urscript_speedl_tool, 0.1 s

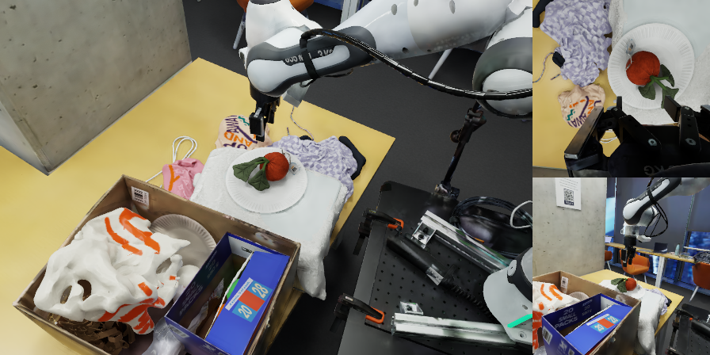R -2 710 731, -1 100 -2, -35 -2 -94, 69. Camera 1010, 0 78 63, 100 0 0

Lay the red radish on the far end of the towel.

speedl(in_tool([-0.083, -0.054, 0.060, 0.00, -0.01, 1.04]), a=5)
rq_move(82)
